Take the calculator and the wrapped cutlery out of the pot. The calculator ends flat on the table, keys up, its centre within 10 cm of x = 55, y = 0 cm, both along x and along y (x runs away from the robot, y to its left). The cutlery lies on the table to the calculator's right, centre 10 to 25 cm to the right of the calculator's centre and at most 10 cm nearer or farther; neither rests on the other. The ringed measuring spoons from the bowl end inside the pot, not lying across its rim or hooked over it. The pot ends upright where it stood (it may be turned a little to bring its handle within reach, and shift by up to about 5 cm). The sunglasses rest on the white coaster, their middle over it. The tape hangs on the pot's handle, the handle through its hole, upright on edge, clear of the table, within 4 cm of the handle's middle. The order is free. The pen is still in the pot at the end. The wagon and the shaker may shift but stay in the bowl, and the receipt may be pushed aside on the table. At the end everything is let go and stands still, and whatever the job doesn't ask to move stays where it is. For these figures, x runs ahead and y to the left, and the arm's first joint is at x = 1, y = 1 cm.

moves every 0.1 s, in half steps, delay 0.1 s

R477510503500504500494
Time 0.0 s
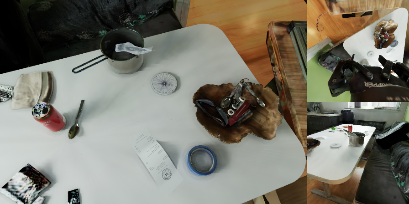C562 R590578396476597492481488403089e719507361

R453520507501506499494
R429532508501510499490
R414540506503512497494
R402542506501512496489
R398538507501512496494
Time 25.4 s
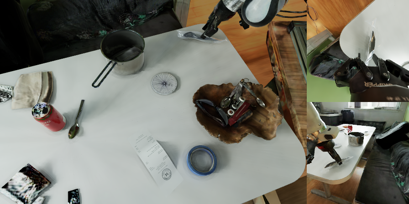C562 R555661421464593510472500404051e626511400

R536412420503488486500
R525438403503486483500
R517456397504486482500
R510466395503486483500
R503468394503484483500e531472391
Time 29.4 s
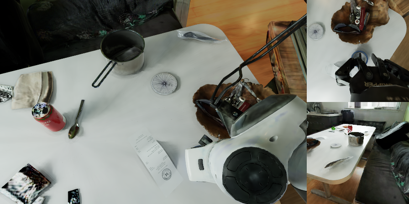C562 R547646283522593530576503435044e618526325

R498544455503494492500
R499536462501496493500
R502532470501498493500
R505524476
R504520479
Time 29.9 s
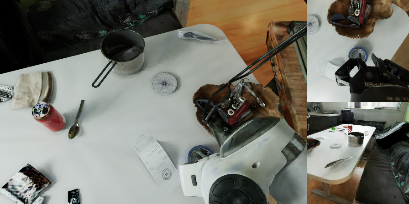C562 R545653279523592532578501438044e615534321

R507518479
R509516480
R510516482
R510518482
R509516480
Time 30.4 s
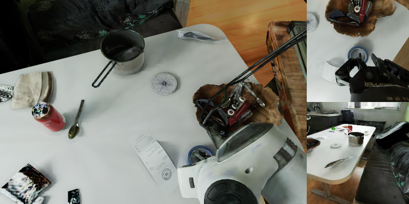C562 R545657278524591533579501438044e614537320

R507510479
R504506479
R504502479
R506500480
R507500482
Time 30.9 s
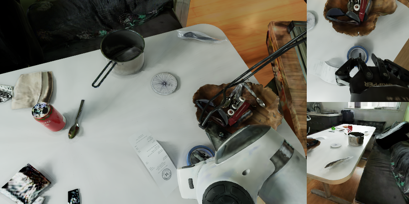C562 R545658278524591532579501438044e613538319

R506500489
R506500494
R504500499
hold
hold
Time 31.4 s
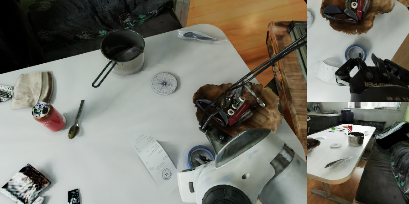C562 R546659276526591531578499438044e613539319

R500498503
R499498504
R499498504
R499498504
hold
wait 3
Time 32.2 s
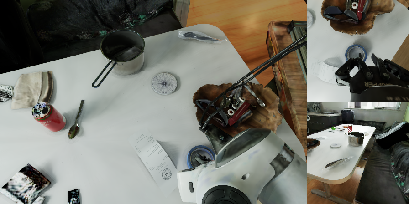C562 R546659276526591532578500438044e613540318

R503516503
R504530504
R504540507
R503536506
R499534501
R494532497
R493530496496500504500
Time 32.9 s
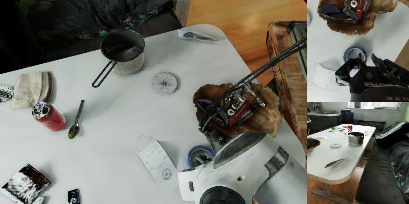C562 R548663277527590533578499438044e613542318

R492530494496500504500
R492530494496500504500
R492530494496500504500
R492528494496500504500
R490522493496500504500
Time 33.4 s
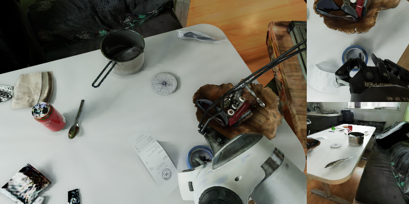C562 R548667278527590533578499438044e612543317

R490518493496500504500
R490512493496500504500
R490510493496500504500
R490510493496500504460
R490510493496500504460
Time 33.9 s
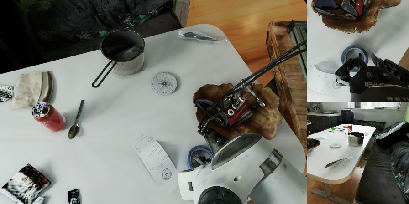C562 R548668278527590533578500438042e612544317

R492510494497500503460
R496508499499500501470
R497506500499500501479
R499504501499500501486
R499502501499500501487
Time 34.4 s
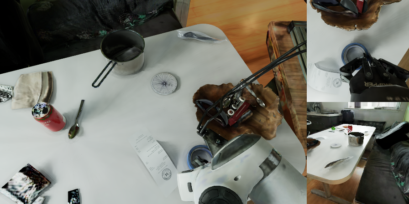C562 R547669277525591532579500438014e612544317

R499502501500500500487
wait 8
R500474500
R500446500
R476408501491500508490
R458374502483500514490
R433362509473500521490
R423366516467500524490
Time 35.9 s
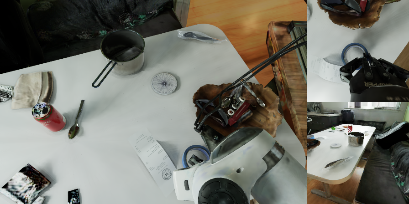C562 R540661275520594526578501438014e612540320

R426384522466500525490
R436404520466500522490
R446420519469500519490
R452432516470498518490
R453440515471498519490
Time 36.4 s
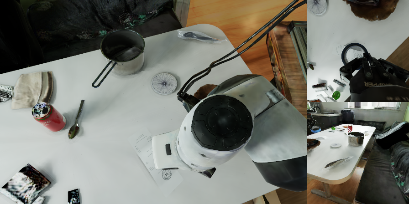C562 R520643278501600505577502437014e613527329

R452444516471498519490
R450450521472498517490
R449454525473496515490
R446460530473496515490
R444466532474496517490
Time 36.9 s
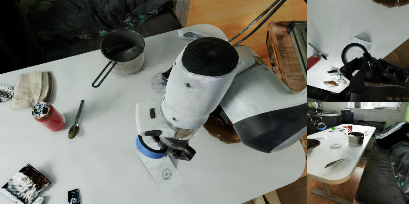C562 R504637283486598487577502436014e612524337

R446474536476496515490
R446480536476496515490
R444488535477496514490
R440494533477496514490
R436498532477494514490
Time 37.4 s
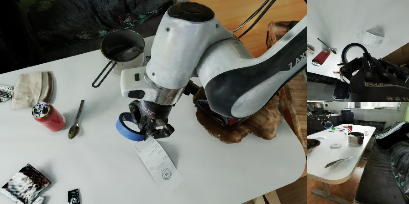C562 R490634294475593473576502435014e607525346

R432500530477494514490
R423498527476494515490
R419496526476494515490
R415496524474496517490
R413494523474496517490
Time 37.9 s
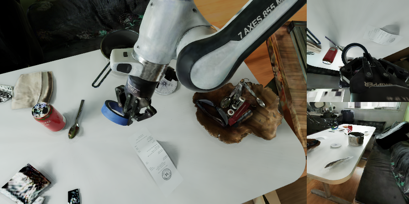C562 R478636305466586461576501435014e601530356

R413496523476496518490
R412496522477494517490
R433494506481494513490
R438494502486494508490
R445494495489494506490
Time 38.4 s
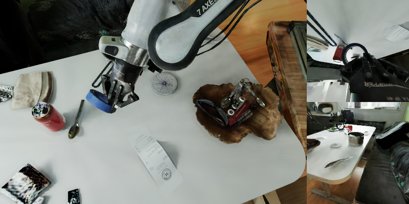C562 R464638315458578453576501435014e595540365

R449492491490492504490
R462492487491492503490
R466492488493492501490
R472492488494490500490
R476492487496490499490
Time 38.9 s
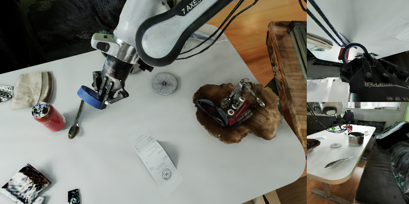C562 R456639318455575451575502433014e592548366

R480492488496490499490
R482494490499490499490
R483494491499490499490
R485496493500490497490
R487494490500490497490
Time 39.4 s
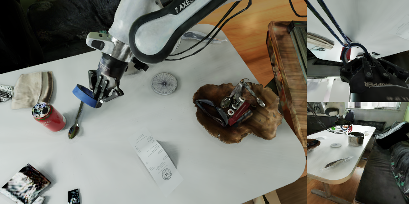C562 R452640320454573450575501433014e590553366

R493494487500490497490
R497492483500490497490
R502492482501490496490
R503490480501490496490
R504490479501490496490
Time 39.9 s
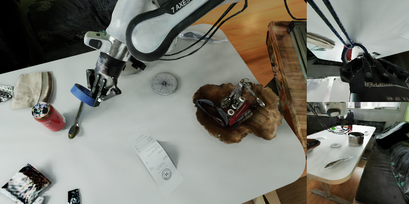C562 R451640321455573449575500434014e590556366

R503490483503494497490
R502496487
R501500493
R503502497
hold
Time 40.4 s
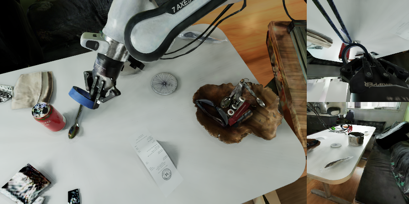C562 R451639318457574448578501437014e590556365

R501502504
hold
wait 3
R511506514497498500490
R519512529497494500490
R529516544497494500490
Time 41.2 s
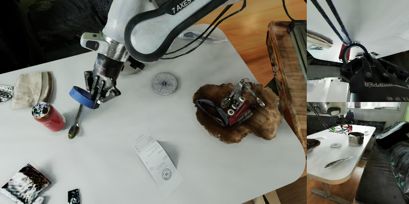C562 R451640319458575449577500436014e590556366

R536516551499492501490
R539510554499492501490
R542504554499494501490
R546496553497494503490
R547492551497496503490
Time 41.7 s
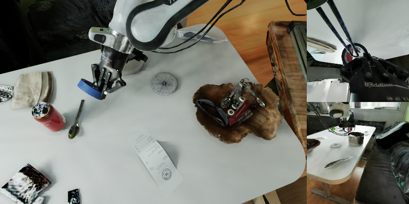C562 R454645331459575448578500438014e590555372

R547492554
R547492551
R539490534
R536490526
R534490520
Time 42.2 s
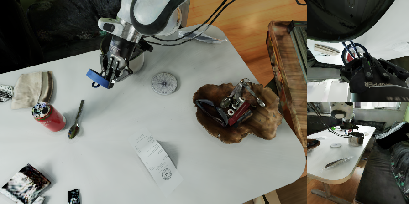C562 R459647342460575447579499438014e592551380

R529490519
R527490519
R522488512
R521490507
R521492504
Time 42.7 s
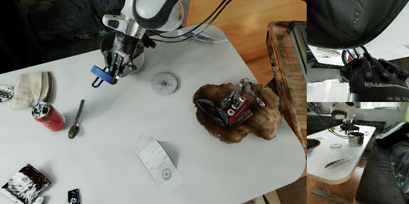C562 R462648347461575447579498439014e593549383

R520496503
R521498504
R520496503
R517492500
R514488497
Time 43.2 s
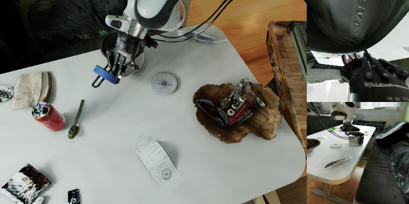C562 R463650348461575447579498439014e593549384

R511486494500500506516
R511484494500500506516
R513488496500498503515
R514494497500498500507
R513500499
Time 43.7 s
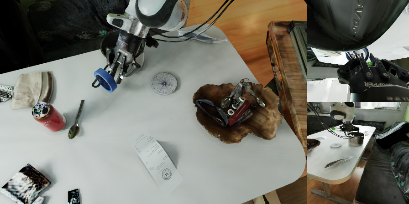C562 R464648348459574447579500439030e594547385

R507504499
R503506497
R499504499
R497502500
R494502500
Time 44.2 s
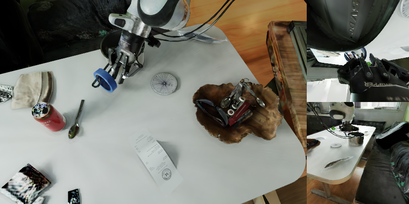C562 R465648348460574447580500439029e595546385

R494502500
R494502500
R494502500
R494502500
R494502500
R494502500
R494502500
R494502500
R494502500
R497502500
R497504500
R499504499
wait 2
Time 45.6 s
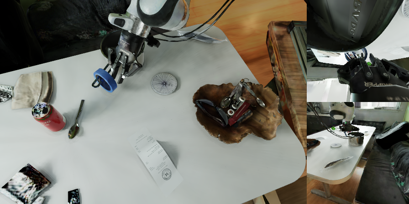C562 R465648348459574447579500439029e594546385

hold
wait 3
R511492514
R522486526
R529460536
R538436541
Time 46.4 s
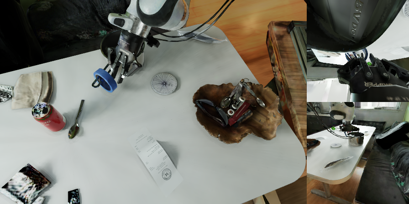C562 R464648349459574447579500439029e595545385

R540418544507502493512
R543410544513504485512
R547434551522508473526
R549460561529512466517
R547482568533516462528
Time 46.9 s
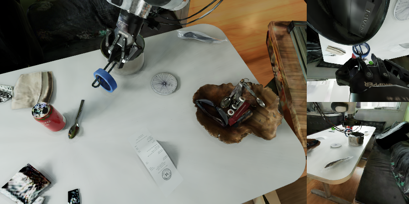C562 R465636358460579453577500436047e598538385

R542494571534518461518
R534498575536520462514
R526496575534520464505
R521494555524516473500
R516494551522514476500
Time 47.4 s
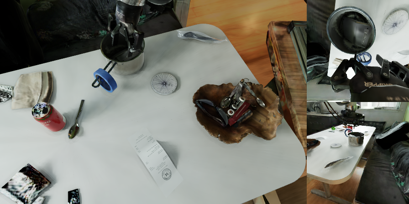C562 R470635370475593474570499429074e598534377

R515498550520512478500
R512502550520512478500
R509506541516512482500
R505514531511510486500
R504520524509508489500
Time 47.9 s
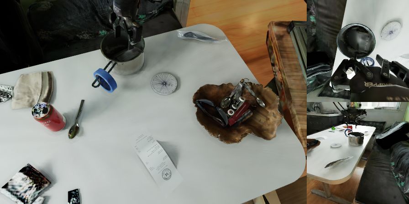C562 R472633378484598486565500424074e597536375

R505524523509506489500
R505526523509506489500
R505524520509506492500
R504520518507506493500
R507514516504504493500
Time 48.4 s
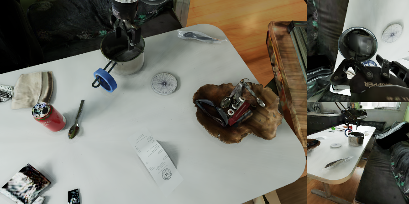C562 R472636380488599490564500423074e595539374

R505508514504504493500
R507504513503504494500
R507504513504504496500
R508504511503502494500
R508504511503502494500
